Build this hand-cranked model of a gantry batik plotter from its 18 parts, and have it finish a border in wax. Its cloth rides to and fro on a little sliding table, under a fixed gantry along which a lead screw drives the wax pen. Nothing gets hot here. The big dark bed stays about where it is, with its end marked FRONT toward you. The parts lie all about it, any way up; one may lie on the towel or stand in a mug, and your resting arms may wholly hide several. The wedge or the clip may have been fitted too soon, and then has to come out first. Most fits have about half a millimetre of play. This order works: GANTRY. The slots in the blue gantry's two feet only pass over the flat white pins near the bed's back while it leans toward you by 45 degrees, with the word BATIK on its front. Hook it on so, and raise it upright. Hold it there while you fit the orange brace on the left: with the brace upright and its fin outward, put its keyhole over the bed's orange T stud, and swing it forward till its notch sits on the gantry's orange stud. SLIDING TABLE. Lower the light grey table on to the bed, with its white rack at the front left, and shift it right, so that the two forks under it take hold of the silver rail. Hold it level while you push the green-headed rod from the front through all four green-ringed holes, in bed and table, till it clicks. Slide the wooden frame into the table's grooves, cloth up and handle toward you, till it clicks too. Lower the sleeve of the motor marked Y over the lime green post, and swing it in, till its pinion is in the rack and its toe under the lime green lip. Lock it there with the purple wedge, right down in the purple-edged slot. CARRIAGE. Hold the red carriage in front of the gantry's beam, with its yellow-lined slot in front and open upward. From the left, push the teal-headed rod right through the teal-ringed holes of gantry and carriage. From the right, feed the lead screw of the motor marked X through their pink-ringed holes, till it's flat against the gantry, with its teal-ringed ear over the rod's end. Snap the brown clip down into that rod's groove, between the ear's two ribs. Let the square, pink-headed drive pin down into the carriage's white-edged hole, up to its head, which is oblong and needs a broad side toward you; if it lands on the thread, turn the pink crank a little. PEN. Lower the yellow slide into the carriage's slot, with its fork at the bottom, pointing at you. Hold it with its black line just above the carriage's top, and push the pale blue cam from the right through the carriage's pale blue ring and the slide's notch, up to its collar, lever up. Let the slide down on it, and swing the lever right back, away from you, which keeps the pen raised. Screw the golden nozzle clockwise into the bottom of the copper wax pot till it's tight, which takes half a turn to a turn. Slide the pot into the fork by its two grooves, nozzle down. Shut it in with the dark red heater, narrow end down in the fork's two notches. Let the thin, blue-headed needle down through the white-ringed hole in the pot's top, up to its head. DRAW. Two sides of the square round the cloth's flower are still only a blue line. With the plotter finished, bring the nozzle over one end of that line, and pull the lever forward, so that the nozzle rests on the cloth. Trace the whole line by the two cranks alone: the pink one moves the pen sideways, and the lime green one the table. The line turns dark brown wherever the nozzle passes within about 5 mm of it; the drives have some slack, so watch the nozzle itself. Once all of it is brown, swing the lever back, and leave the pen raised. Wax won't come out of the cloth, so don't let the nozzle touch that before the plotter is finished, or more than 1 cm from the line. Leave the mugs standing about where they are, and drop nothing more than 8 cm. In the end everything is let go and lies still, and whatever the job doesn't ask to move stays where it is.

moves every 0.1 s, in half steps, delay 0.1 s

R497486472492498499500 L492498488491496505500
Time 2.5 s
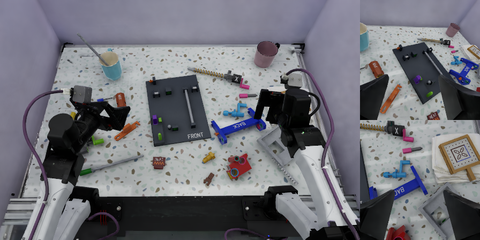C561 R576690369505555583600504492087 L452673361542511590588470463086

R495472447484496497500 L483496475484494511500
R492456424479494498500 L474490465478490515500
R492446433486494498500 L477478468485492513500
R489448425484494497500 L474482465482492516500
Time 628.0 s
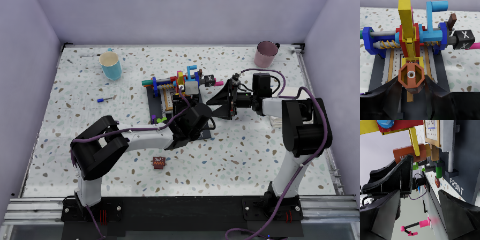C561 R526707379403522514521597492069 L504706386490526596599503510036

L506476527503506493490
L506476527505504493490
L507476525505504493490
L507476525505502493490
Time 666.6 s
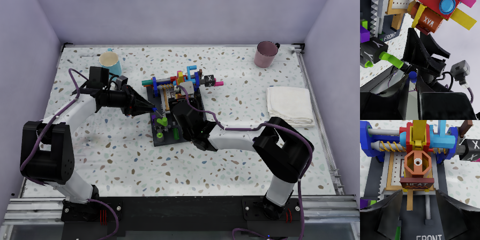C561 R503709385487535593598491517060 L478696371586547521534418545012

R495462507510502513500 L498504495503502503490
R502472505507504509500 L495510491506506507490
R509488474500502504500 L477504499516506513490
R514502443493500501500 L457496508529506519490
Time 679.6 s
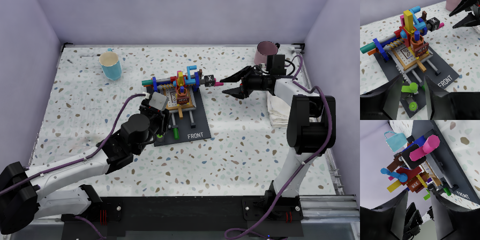C561 R542707402422549539524581446041 L488690363540523589591501459036

R537532529464518502500 L486534448499486487500
R537530531469518502500 L489538480499488493500
R531522529473516501500 L487536514499484497500
R528516536477516503500 L490544524497486503500
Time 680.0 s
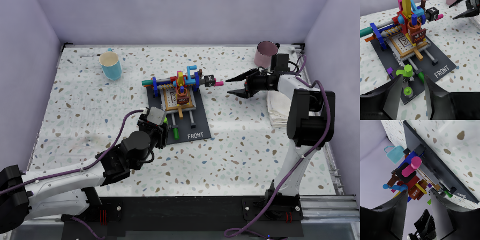C561 R548712407425555538519572433041 L487696356539523589592500460036

R529516534480514502500 L489552521495488507500
R522514525481512503500 L489538515497492503500
R505512518486508503500 L493522510500494500500
R492508514489504504500 L495512507
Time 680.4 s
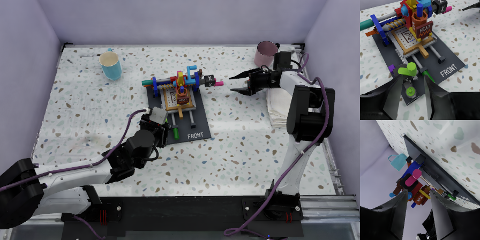C561 R552714410428557538515567428041 L486702359535527590593503463036

R484508513492502503500 L498508504
R481508514494500504500 L497508503
R478506515 L496510500
R473504517 L496512500
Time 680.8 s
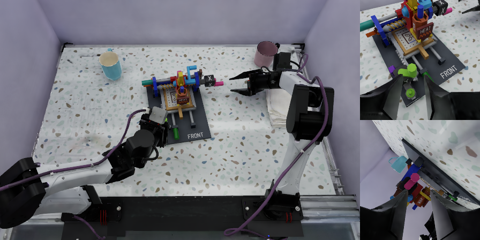C561 R552716411428558538514565425041 L487701359535526590593502463036

R473500517 L496512500
R478496516 L496508500
R485496515 L495500502
R487494514 L497498501
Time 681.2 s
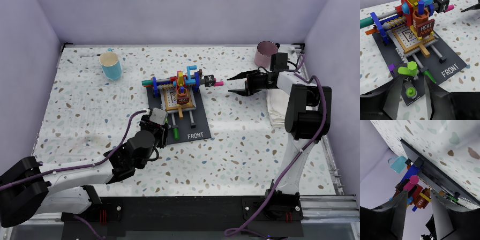C561 R550717411428558537514565425041 L486703359534526590593502464036

R487496514
R487496514
R489496510
R491498505
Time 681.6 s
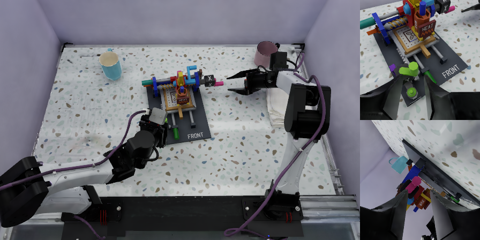C561 R549717412427558537514565425041 L486703359533526591594502465036

R495498502
hold
hold
hold
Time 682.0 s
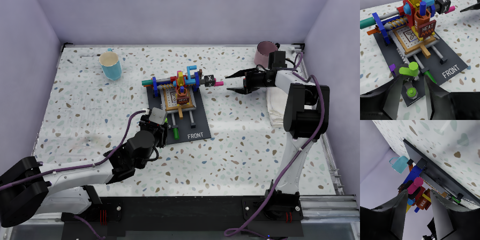C561 R548716413427558537513565425041 L486703359533526591594502465036

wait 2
R484516497497500501500 L516490518503502493500
R470528498495502502500 L529482534507502490500
R469532497495502502500 L532480538507502488500
R466536492493502501500 L532486538506504492500
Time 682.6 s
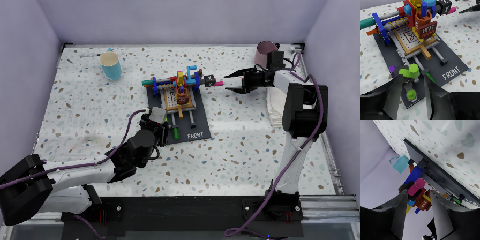C561 R545717414426557537513566426041 L486705362532526591594502466036

R472536490492502499500 L531482535506504492500
R476532490494502499500 L526488535505504493500
R478530490494502498500 L521494531503504497500
R487526490494502499500 L519488521503504497500
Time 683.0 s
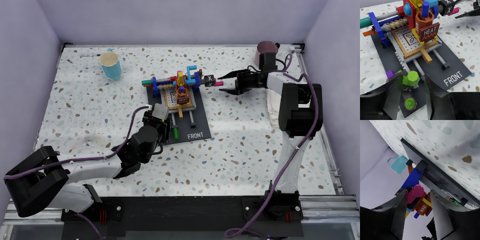C561 R540720414426557536513565425041 L488707366532526591594500467036

R496520494496502498500 L518484514505504498500
R503514497 L516484509505504498500
R504508500 L513490506
R506504502501502498500 L507496503502504501500
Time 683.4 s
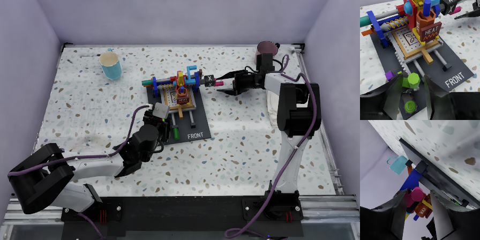C561 R539720414426557536513565425041 L488708367532526591594500467036

R504498506 L504502500501504503500
R504498506 L504504500500504504500
R504498506 L504504500500504504500
R505500504 L504504500500504504500
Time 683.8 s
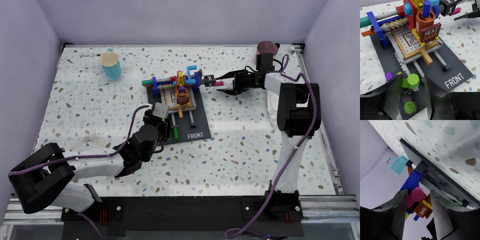C561 R539720414426557536513565425041 L488708367532525591594499467036

R506502502 L504504500500504504500
R504502502 L504504500500504504500
R504502502 L504504500
L503502499
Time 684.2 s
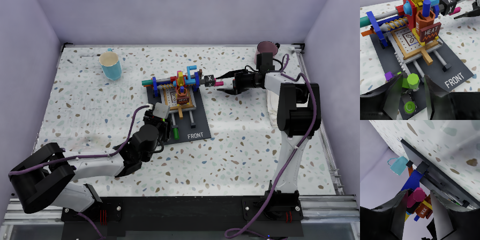C561 R539720415427557537513565425041 L488708367532526591594501466036

hold
hold
hold
hold
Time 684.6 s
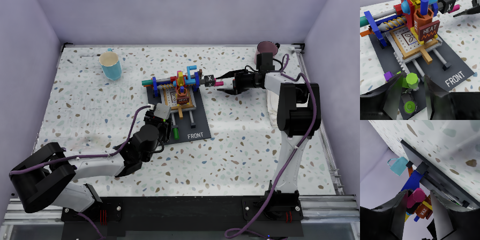C561 R539720415427557537513565425041 L489708366533526591594502465036

R503500499500500500460 L500498500501500498464
R503500499500500500460 L500498500501500498464
R503500499500500500473 L500498500501500498476
R501500498500500500484 L500498500501500498483
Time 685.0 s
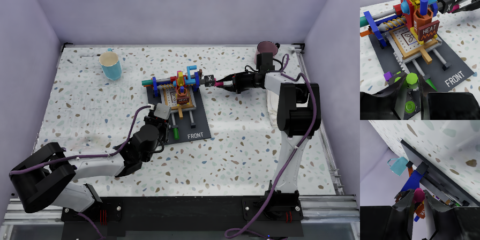C561 R539720415427557537513565425017 L489708366533526591594502465017

R501500498500500500484 L500498500501500498483
R501500498500500500484 L500498500501500498483
hold
hold
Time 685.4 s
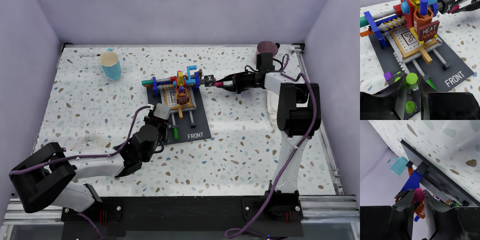C561 R539720415427557537513565425017 L489708366533526591594501465018

hold
hold
R497500507496500500490 L493500491499500502490
R494500515491500500490 L485500478
R492490523491500500490 L477502477
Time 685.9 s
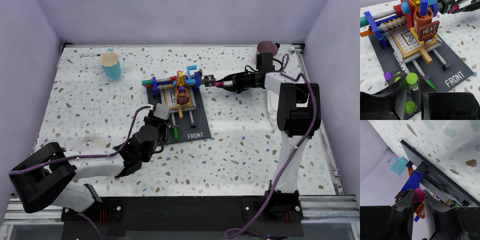C561 R539720416427558536513564424017 L488708365534525591594501465018

R494482530494500499490 L467502481498496504490
R495466526 L476502490498496504490
R495452522500500500490 L485502495498496504490
R501436513506500501490 L490502498
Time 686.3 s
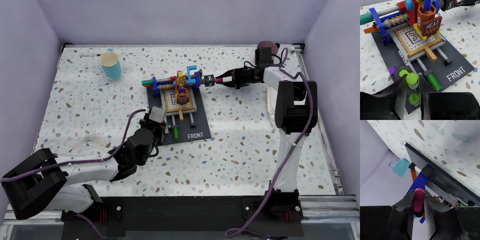C561 R539719419427560534514561422017 L485708364534525591594501465018

R503422508513500501490 L493502497
R504424506514500504490 L493502497
R504424491511498505490 L493502497
R506424481511496505490 L492502499
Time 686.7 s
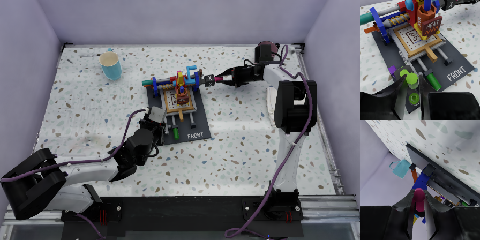C561 R539718419428561534514560421017 L485708364533526591594501465018

R506424476511496505490 L494502499
R508420471513496506490 L496502500
R508416466515496506490
R508408466517496507490
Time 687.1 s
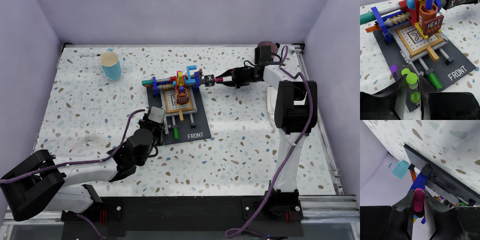C561 R539720416429563532514557419017 L485708363533526591594502466018

R506400476520494509490
R501400494522496510490 L504502502
R497406507525496509490 L507502503
R495408517525498509490 L509502504501502498490
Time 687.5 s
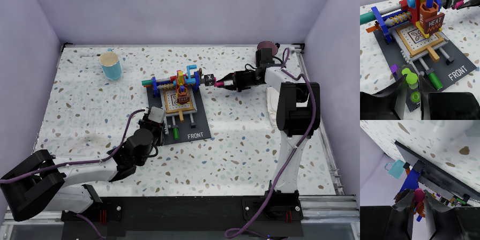C561 R540719413430564530515555418017 L484708363533526591594502466018

R495410517526496509490 L508502506
R495408515526496509490 L508500506
R495408515526498509490 L509500504
R495408517526498509490 L510500502
R495408517526496509490 L510502502
R495410515525496509490 L510500502
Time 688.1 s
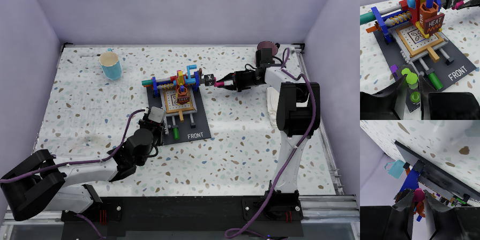C561 R540719413430564531515555418017 L485708364533526591594502466018

R495414515525498509490 L506500502
R495418517525498509490
R494424524526498509490
R494432530528498510490
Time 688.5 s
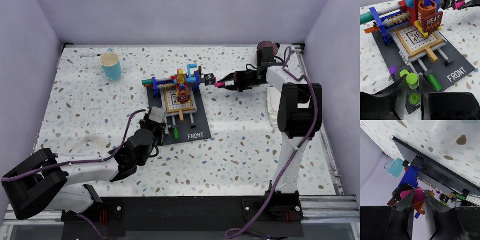C561 R540715410430565528516553417017 L485708364533525591594501465018

R492444538531498509490
R493470541525500507490
R495514515
R496516509
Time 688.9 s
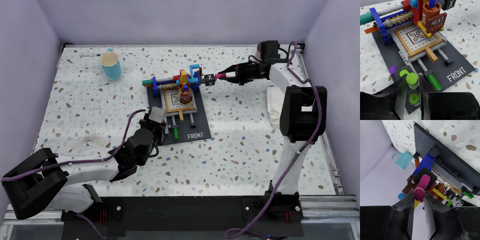C561 R539706414428559537514565425017 L485708364533525591594501465018

R497516507
R498516504
R498516499495498502490
R500516496493498501490
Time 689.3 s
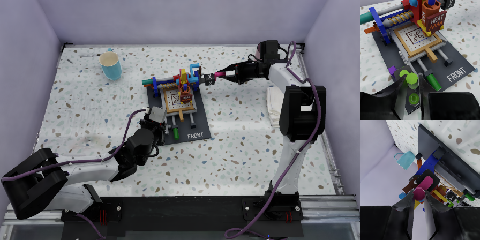C561 R539706416427557539514567427017 L486708364533525591594501465018

R501516494491500500490
R499516493492500499490
R500516491492500499490
R501516492492500499490
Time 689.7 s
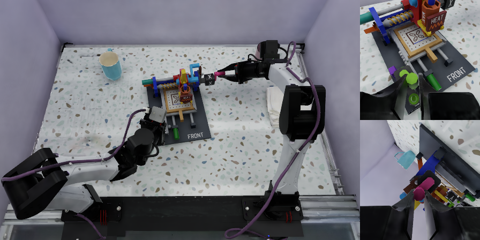C561 R539706416427556539513567427017 L486708364533525591594501465018

R501514492492500499490
R500514491492500499490
R500512491494500498490
R501510494
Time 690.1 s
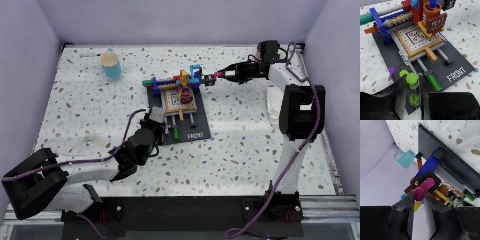C561 R539706416426556538513566426017 L486708364533525591594501465018

R501510494
R501510494
R500510496
R500508496
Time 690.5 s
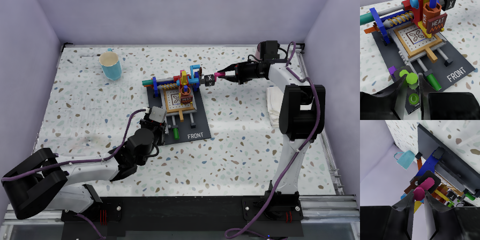C561 R539707416426556537513566426017 L486708364533525591594501465018

R500508496
R500508496
R500508496
R499508497
R502506496
R501506498
R503506499
R501506498
R503506499
R503506499
R503506499498500499517 L492502494499500502490
R501506498498500499517 L482502490498502504490
R501508494496498498516 L475502491
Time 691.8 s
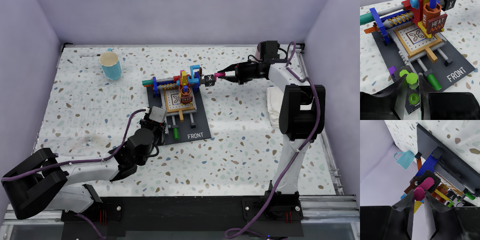C561 R539707416426556537513565426031 L485708364533526591594502465018

R500508489 L471504492
R523490486 L471502496
R547470483 L472502499
R560454487494508493500 L473502501
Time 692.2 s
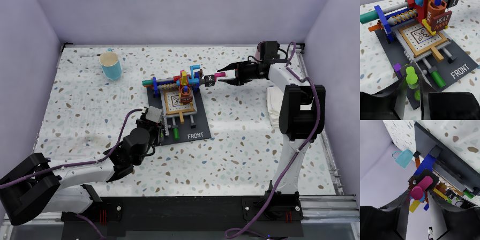C561 R540707414426557534514564424033 L482708363534527590593502464018

R568438495494516489500 L474500504503502499490
R533414495497518481500 L475496507503502497490
R498402490498520475500 L478492510506500496490
R482406492499520473500 L479490513508500497490
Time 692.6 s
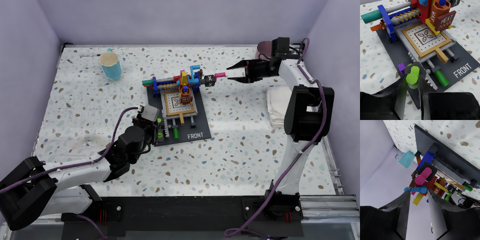C561 R548699413430561537512561422033 L479708364535528589593501463018

R465410489497524468500 L485484520508498497490
R459418489495528465500 L490478528509498495490
R474440491494528469500 L494476528509498495490
R474446491495534465500 L495476533509496495490
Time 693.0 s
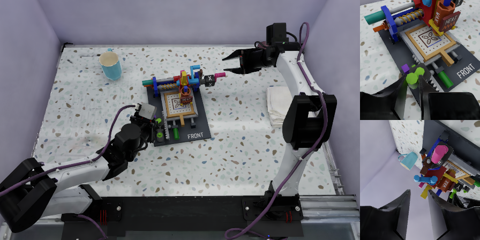C561 R539685412440569541516560422033 L477708367535528589593501463018

R475450493497538462500 L496476535511496496490
R464464502499542456500 L499476537509496493490
R457472509502542455500 L504476537509498493490
R461506509502538460500 L508476532509498493490
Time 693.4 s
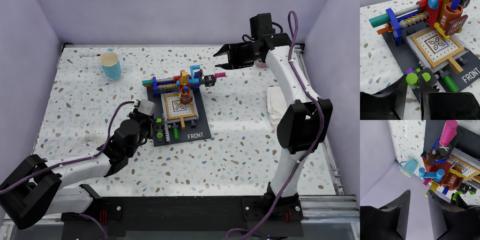C561 R529679410456577546517558420033 L477708370534528590593501464018

R474536509500534465500 L511476529509498493490
R484564511496530470500 L513476525509498493490
R494566513495526476500 L511476520509498493490
R496566518495522481500 L514476519508498492490
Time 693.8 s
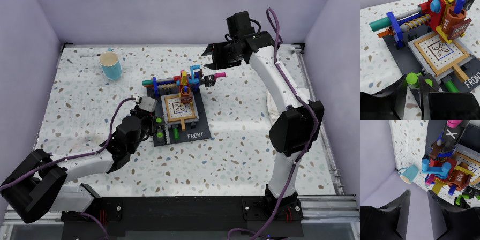C561 R522681409469581549518556419033 L477708373533527590594502465018

R497560523497518486500 L517476516508498492490
R493548525501514487500 L519476517508498492490
R492542527502512490500 L518478514508498491490
R497534523504512491500 L511482509508498492490
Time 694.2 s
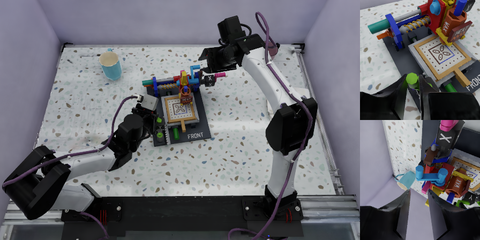C561 R520686410472583549518554418033 L478708374533528590594502465018

R502528520503512493500 L507488505505500493490
R505522518503512493500 L503492503504500495490
R506520516503510493500 L500498500
R506520516503510493500 L498500499503500497490
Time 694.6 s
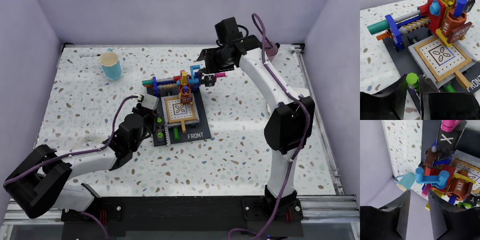C561 R519686410472583549517554418033 L478708374533527590594502465018

R507520514503510493500
R506520511501510492500
R505516509501506494500
R504508506
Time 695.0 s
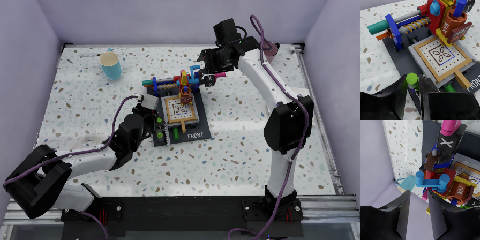C561 R520688411476583551516555418033 L478708374533527590594502465018

R505502504
R504496502
R502496501
R500496500
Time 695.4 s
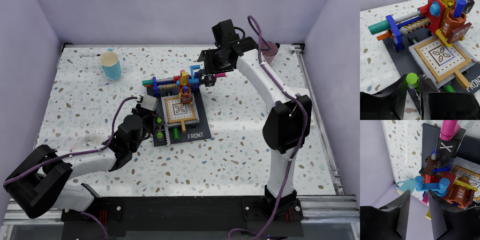C561 R520689412478583551516555418033 L478708374533526591594502465018

hold
R500496500
hold
hold
R500496500
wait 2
R493504506502500501496 L508492508501500498490
R488510512 L516482513504500495490
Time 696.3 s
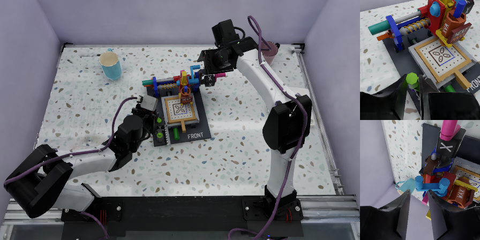C561 R520689412478583551516555418032 L478708374533526591594502465018

R482520516 L516482513
R477526518 L514482513
R480516515 L511482509
R477508514 L509482508
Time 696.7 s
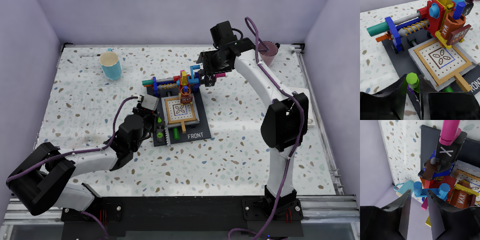C561 R519694414478584550516553417030 L479708375533525591594501465018

R477500512506500502500 L509482508
R478500515507502503500 L510482507
R483500510 L507486505501500498490
R488500508504502502500 L502492501
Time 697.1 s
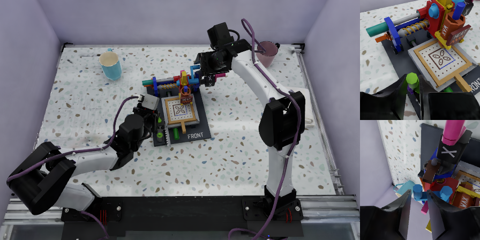C561 R517694415477583551516554418030 L479708375533525591594502465018

R492504503 L498498499500500500490
R494508499 L497502497
R494508499 L497500497
R496508500 L497500497
R496508500 L497500497
R494508499 L497502497
R496508498 L497500497
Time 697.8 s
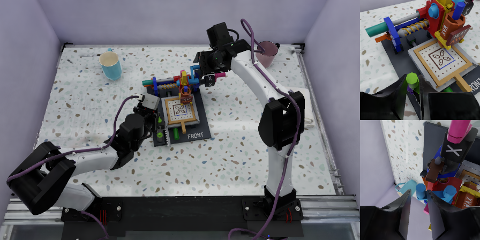C561 R516694415477582552515556418030 L480708375533526591594502465018

R496510498 L497500497
R501510498 L497502497
R503508499 L497502497
R501504498 L497500497
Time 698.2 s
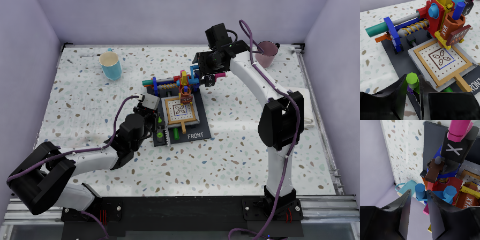C561 R516695415477582552515555418030 L479708375533525591594502465018

L497502497
hold
hold
hold
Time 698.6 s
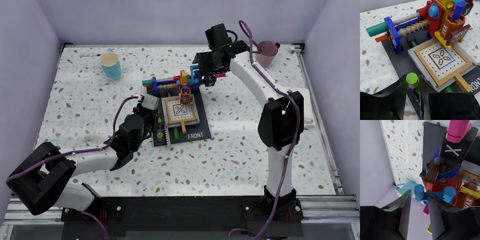C561 R516695415477583552515555418030 L479708375534525591594501465018

hold
hold
R500500500498500499479
R500500500498500499479
R500500500500500500486
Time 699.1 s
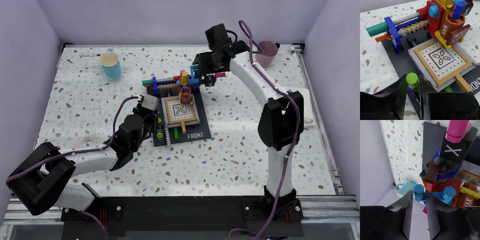C561 R516696415478583551514555418015 L479708375534525591594501465018

R500496500500498500495
R501496498500498500495
R501496498500498500494
hold
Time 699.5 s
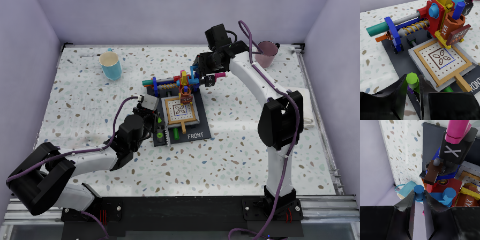C561 R516696415478583551514555418015 L479708375534525591594501465018

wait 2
R501498498
R505482483
R509466469
R510460461
R512454453
R512454447
